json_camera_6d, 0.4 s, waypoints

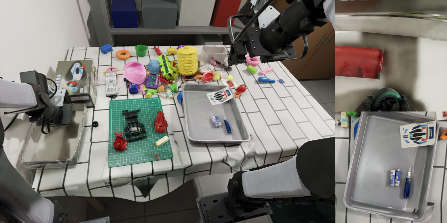R 210 -136 465, -15 19 97, 98 -11 17, 94. L -383 33 663, -13 25 96, 98 -8 16, 22. Camera 578, 7 -63 -77
{"right": {"position": [0.210, -0.136, 0.465], "rotation": [-0.137, -0.977, 0.165, 0.979, -0.109, 0.171], "gripper": 0.094}, "left": {"position": [-0.383, 0.033, 0.663], "rotation": [-0.114, -0.965, 0.234, 0.985, -0.079, 0.157], "gripper": 0.022}}

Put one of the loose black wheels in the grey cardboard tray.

{"right": {"position": [0.210, -0.136, 0.465], "rotation": [-0.137, -0.977, 0.165, 0.979, -0.108, 0.171], "gripper": 0.094}, "left": {"position": [-0.384, 0.031, 0.660], "rotation": [-0.119, -0.967, 0.228, 0.984, -0.083, 0.159], "gripper": 0.011}}
